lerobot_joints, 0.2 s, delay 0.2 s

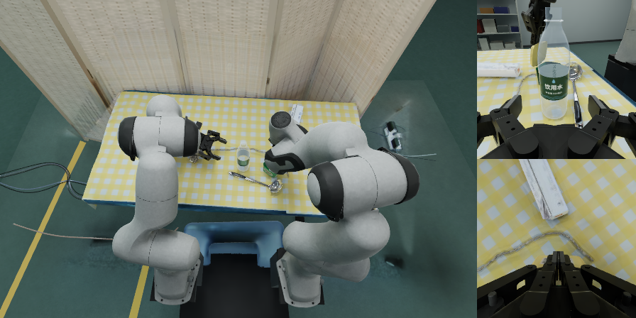R joints -23 0 33 -148 -32 156 31, 474 -187 144, 22 -18 -96, -63 -78 1, 1. L joints -9 38 18 -114 -70 85 111, 483 84 115, -26 -93 -26, -96 27 0, 85. Camera -139 26 1145, 49 -1 -87, 1 -100 3
{"right_j1.pos": -23.5, "right_j2.pos": -0.3, "right_j3.pos": 32.8, "right_j4.pos": -148.4, "right_j5.pos": -31.5, "right_j6.pos": 156.1, "right_j7.pos": 31.0, "right_grip.pos": 2, "left_j1.pos": -9.1, "left_j2.pos": 38.2, "left_j3.pos": 17.8, "left_j4.pos": -114.3, "left_j5.pos": -70.3, "left_j6.pos": 85.0, "left_j7.pos": 111.5, "left_grip.pos": 100}

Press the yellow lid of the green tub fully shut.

{"right_j1.pos": -22.0, "right_j2.pos": 1.8, "right_j3.pos": 33.7, "right_j4.pos": -151.7, "right_j5.pos": -42.4, "right_j6.pos": 158.7, "right_j7.pos": 45.0, "right_grip.pos": 0, "left_j1.pos": -9.1, "left_j2.pos": 38.2, "left_j3.pos": 17.8, "left_j4.pos": -114.3, "left_j5.pos": -70.3, "left_j6.pos": 85.0, "left_j7.pos": 111.5, "left_grip.pos": 100}
